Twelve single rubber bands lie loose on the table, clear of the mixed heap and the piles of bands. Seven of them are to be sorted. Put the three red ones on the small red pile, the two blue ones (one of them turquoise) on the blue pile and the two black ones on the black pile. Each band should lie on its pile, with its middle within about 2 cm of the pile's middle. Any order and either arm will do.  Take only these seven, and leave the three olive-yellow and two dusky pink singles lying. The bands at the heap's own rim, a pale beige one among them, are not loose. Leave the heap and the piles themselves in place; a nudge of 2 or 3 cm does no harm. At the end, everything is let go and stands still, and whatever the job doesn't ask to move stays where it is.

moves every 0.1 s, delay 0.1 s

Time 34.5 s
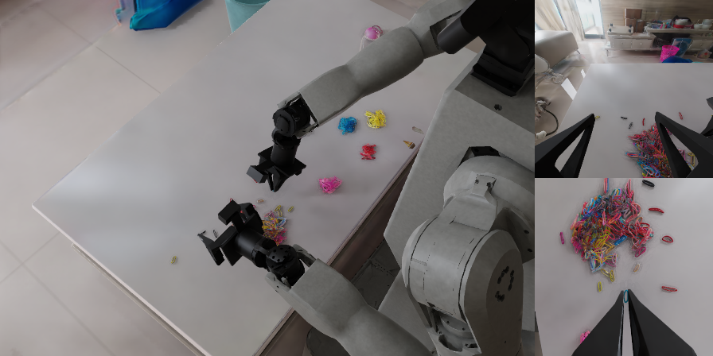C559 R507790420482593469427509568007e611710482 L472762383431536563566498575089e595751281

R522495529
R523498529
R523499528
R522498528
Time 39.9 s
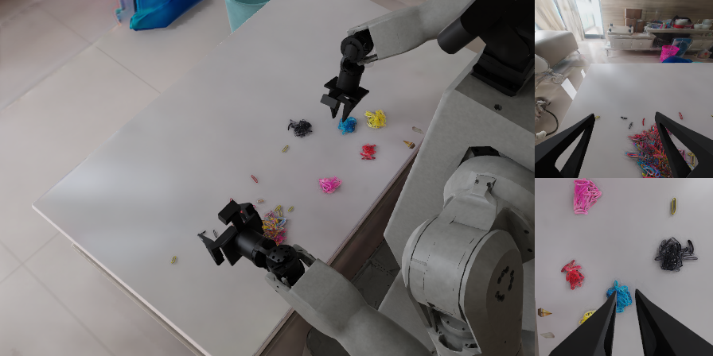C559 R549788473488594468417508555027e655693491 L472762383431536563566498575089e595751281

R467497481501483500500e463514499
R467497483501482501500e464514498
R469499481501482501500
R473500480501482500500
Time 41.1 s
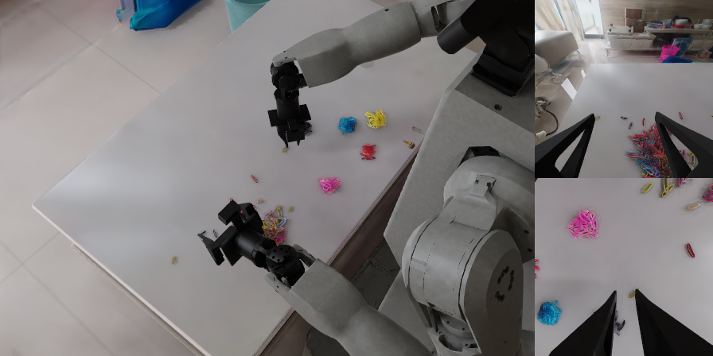C559 R517789452513595472402508481027e612704486 L472762383431536563566498575089e595751281

R465495481501483502500e462508483
R466496480501484502500e464509481
R469500478500485501500
R472503478500487499500
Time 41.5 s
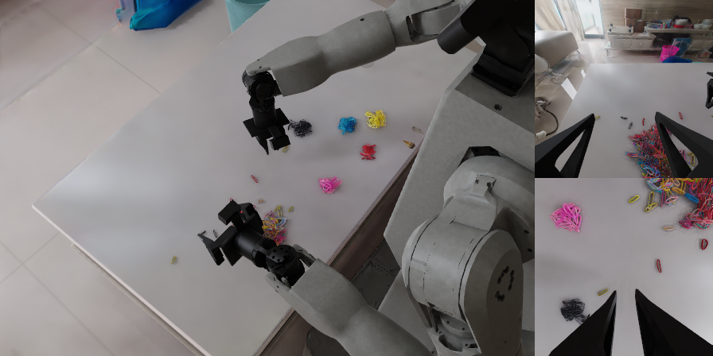C559 R504788446517596477409506458027e597706480 L472762383431536563566498575089e595751281

R472501481501490500500
R479498487501494501500
R484501490
R487504491
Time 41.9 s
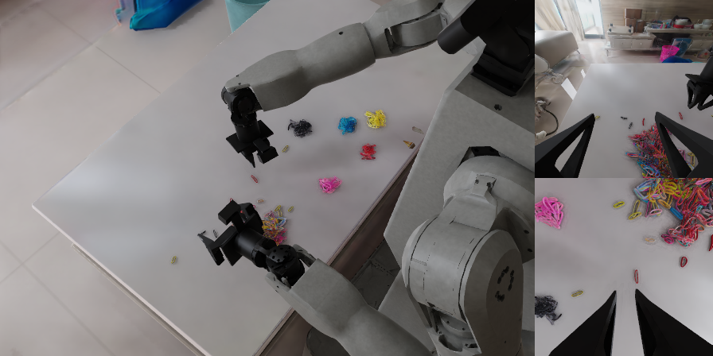C559 R495789437520596480415506447027e586707474 L472762383431536563566498575089e595751281

R489505493
R491505492
R495504496
R498504495
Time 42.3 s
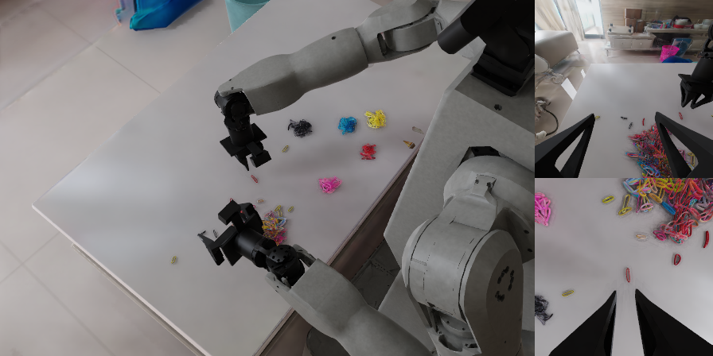C559 R491791437520596480415507448027e582708471 L472762383431536563566498575089e595751281

R501505496
R502507498e503508496
R502508498e503509495
R502509496
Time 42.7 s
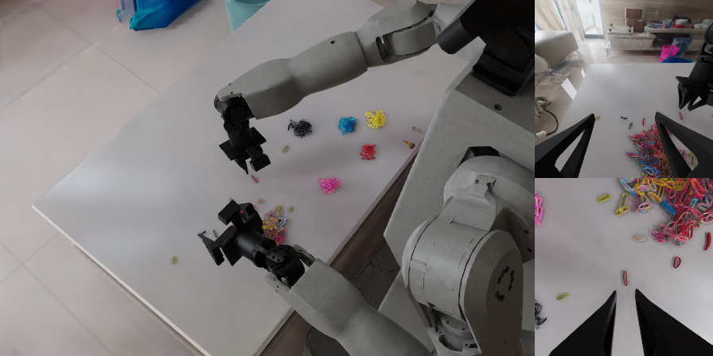C559 R491793435520596481415507447027e582710470 L472762383431536563566498575089e595751281

R501506497
hold
hold
hold
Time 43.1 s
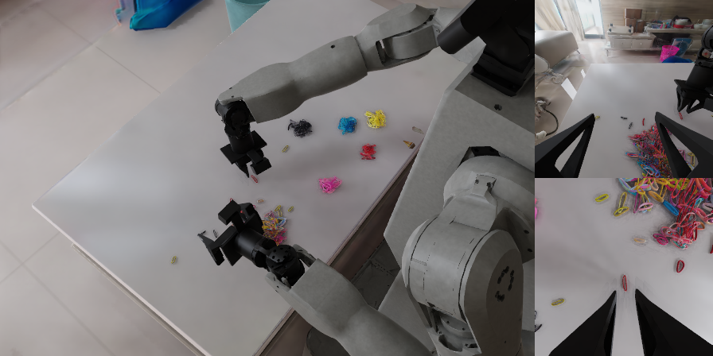C559 R492795434520596480415507447027e582712468 L472762383431536563566498575089e595751281

hold
R502501498
R505504497
R506506497
R505506496
R503507496
R502507497
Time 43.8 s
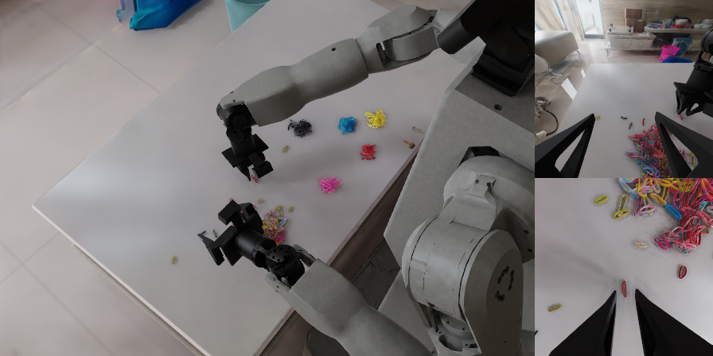C559 R493797433520596480416507447027e583713468 L472762383431536563566498575089e595751281

R503507498
R503507499
R502506500e501507495
R501504500e501507495
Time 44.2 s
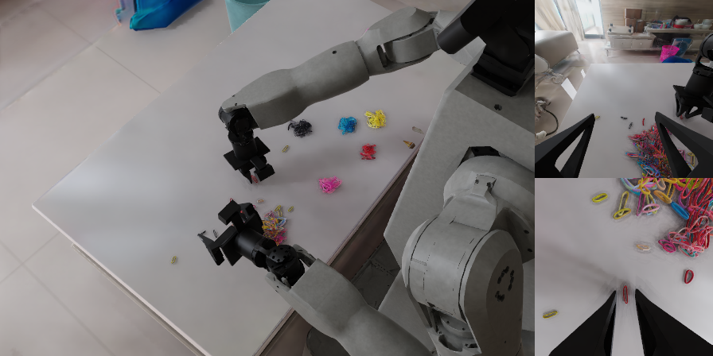C559 R494799432520596480416507447027e583714468 L472762383431536563566498575089e595751281

R501504498
R500503499
R500504499
R500504498
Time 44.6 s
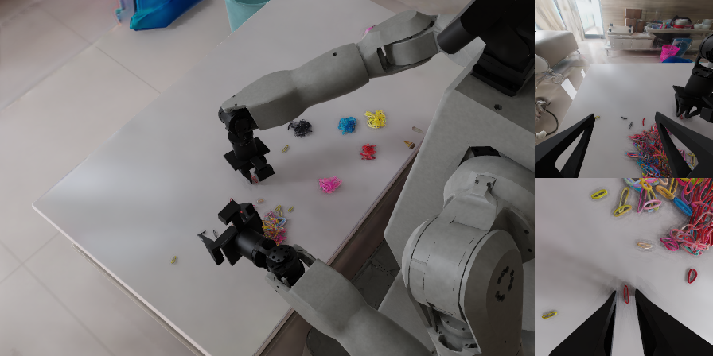C559 R494800433520596481415507447027e583715467 L472762383431536563566498575089e595751281

R500504499
R501504499
R501504498
R500504498
R501504499
R501503499
R500503498
R500504498
R500504499
R501504499
R500503498
R501504498
R500504498500501499495
R500503499500501500495
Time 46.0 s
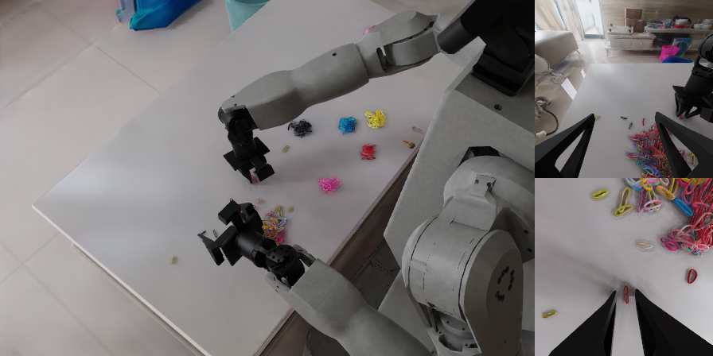C559 R494800433521596481416507447026e583715467 L472762383431536563566498575089e595751281

R501504499500500500492
R502503500500500500492
R503503499500500499492
R502503499500500500494
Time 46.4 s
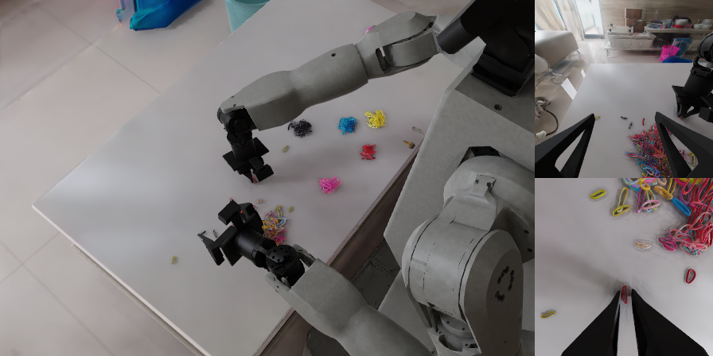C559 R493800433521596481416508447015e583715466 L472762383431536563566498575089e595751281

R501503499499500500495
R500503498499500501495
R499503498499501501495
R498503497499501501495
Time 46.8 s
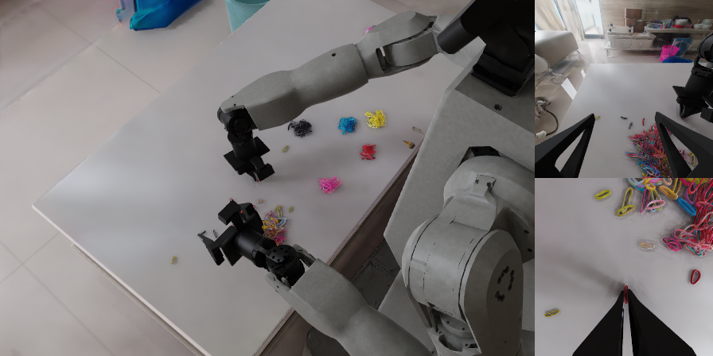C559 R494800433522596481416509446006e583715466 L472762383431536563566498575089e595751281

R498503497499501501495
R499503497499501501495
R498498497499501501506
R498492497
R499481497
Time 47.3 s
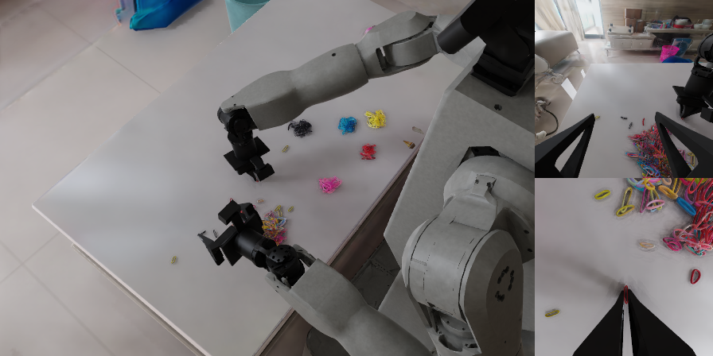C559 R494800433522596481416509447006e583715467 L472762383431536563566498575089e595751281

R499470499
R499476501
R497486507
R499494505
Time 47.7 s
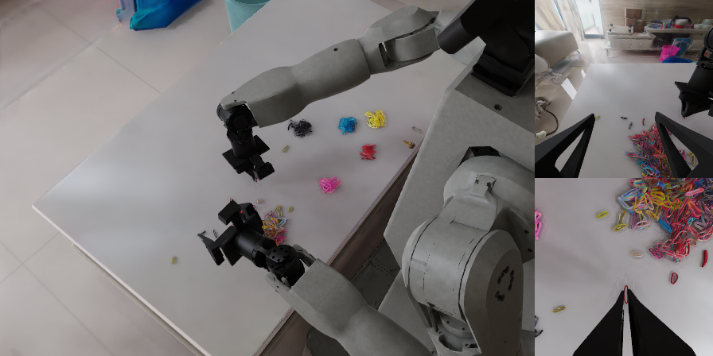C559 R493793430520596480416506446006e583713468 L472762383431536563566498575089e595751281

R501497503
R502497502
R501497502
R500497501
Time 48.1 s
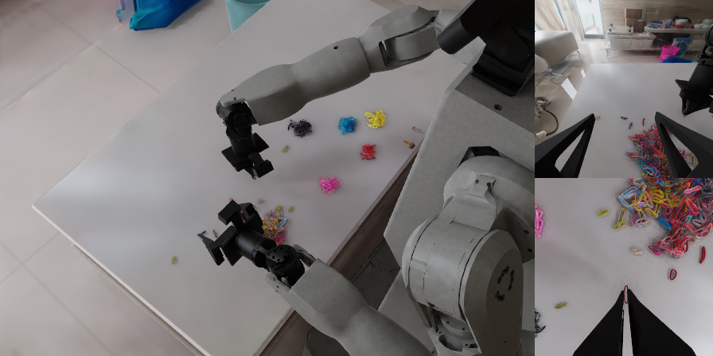C559 R493793431520596480416507447006e583713468 L472762383431536563566498575089e595751281

R500497501
hold
hold
hold
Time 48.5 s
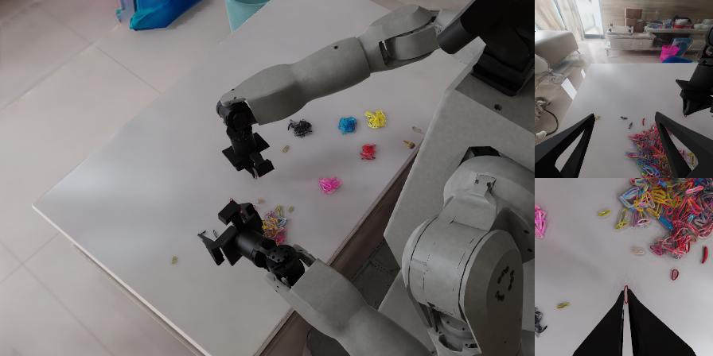C559 R494793431521596480416508447006e584713469 L472762383431536563566498575089e595751281

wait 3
R508494502500500500508
R515487504
R526488508
R531492512
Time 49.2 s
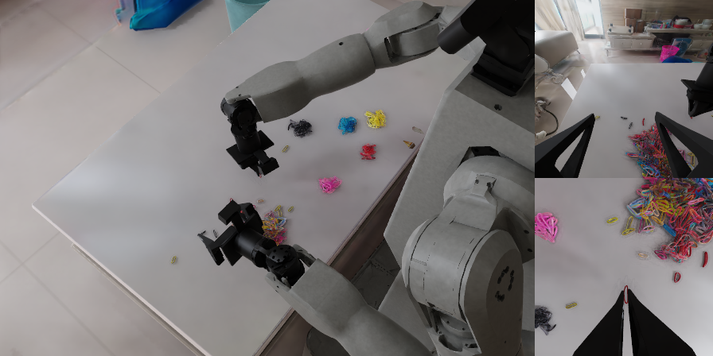C559 R498790431521596480416508446006e587712472 L472762383431536563566498575089e595751281

R535498513
R535500512e531492519
R536501510e531493518
R535501510
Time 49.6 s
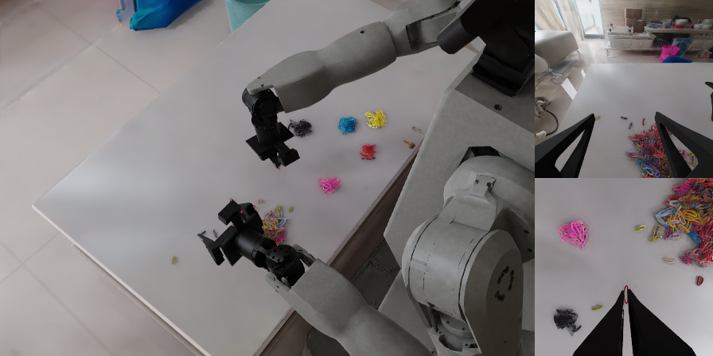C559 R511788436521596480416508447006e599709479 L472762383431536563566498575089e595751281

R534500511
R535501511
R536501510
R536502510
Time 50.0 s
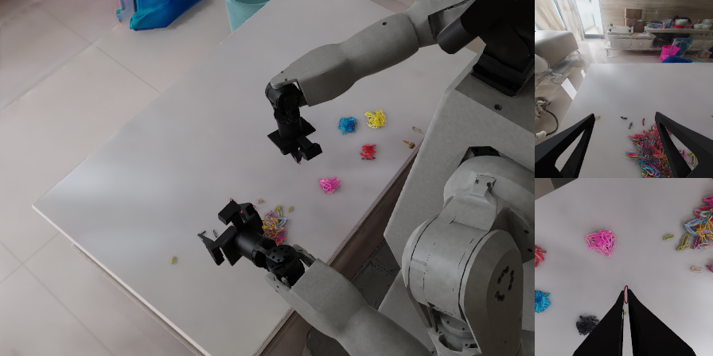C559 R523787439521596480416507447006e611707484 L472762383431536563566498575089e595751281

R536502509
R535502510
R536502510
R536502510e537499503
